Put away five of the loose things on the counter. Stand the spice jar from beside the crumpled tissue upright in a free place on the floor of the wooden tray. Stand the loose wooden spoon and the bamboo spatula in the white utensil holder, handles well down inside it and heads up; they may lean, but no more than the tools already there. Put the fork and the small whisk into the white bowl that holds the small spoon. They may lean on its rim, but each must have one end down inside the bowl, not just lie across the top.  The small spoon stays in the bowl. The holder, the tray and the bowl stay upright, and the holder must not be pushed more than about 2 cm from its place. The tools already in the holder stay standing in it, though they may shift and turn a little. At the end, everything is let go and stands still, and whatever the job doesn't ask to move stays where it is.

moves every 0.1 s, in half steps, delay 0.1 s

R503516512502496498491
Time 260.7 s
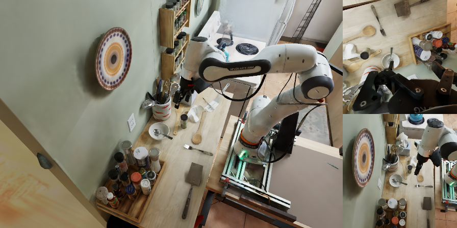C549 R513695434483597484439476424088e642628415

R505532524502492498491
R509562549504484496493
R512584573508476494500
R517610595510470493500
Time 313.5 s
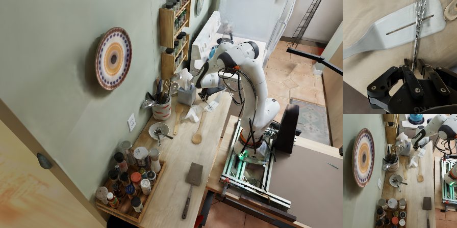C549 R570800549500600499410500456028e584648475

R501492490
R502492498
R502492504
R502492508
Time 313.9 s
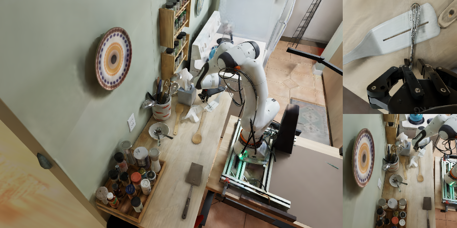C549 R570800547500600499410500457028e584647474

R501494510
R502494508
R504496508
R504498506
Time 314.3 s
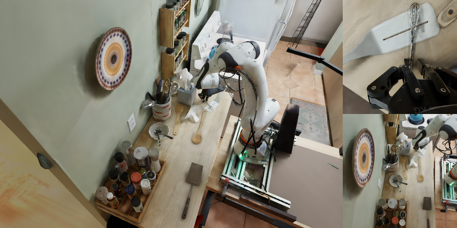C549 R570799547500600499410500457028e585646474

R504500506
R502500504
hold
hold
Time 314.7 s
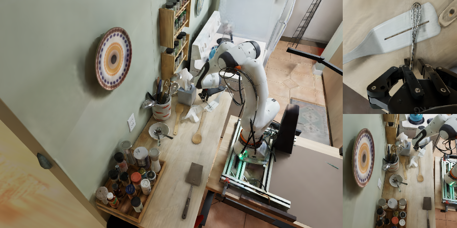C549 R570799548500600499410500457028e585646474

hold
R500504502
R500510502
R500510502
R500510502
R500510502
R500510502
R498510502
R498510502
R498508502
R496506502
R496502502
hold
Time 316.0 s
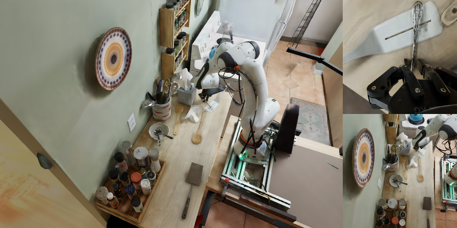C549 R570800548501600499410500457028e584647475

hold
hold
hold
R500502498500500502472
R500502498500500502472
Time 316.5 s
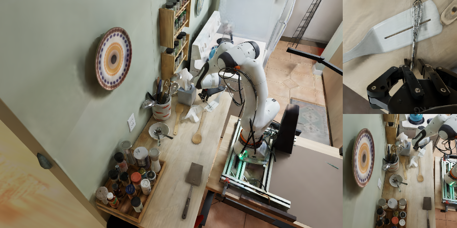C549 R570800548501600499410500457024e585647475

R502502498500500500475
R506502496500500500486
R506502498500500500494
R506502498500500500494
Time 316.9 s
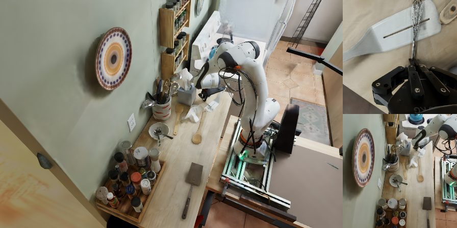C549 R570800548500600499410500457006e585647475

R504502496500500500494
R504502496
R504502496
R502502496
R502502496
R502502496
R502502496
R502502496
R502502496
R502502496
R502502496
R502502496
R502502496
R502502496
R502502496
R502502496
R502502496
R502502496
R502488496
R502474496
R499448488502494498494
R495424480502490498494
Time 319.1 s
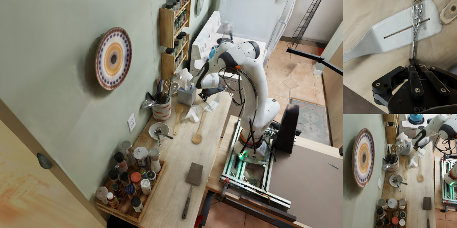C549 R570799549500600499410500457006e585646474

R479396445504474498494
R465374412504460500494
R447366377506446500494
R436366352508438502494
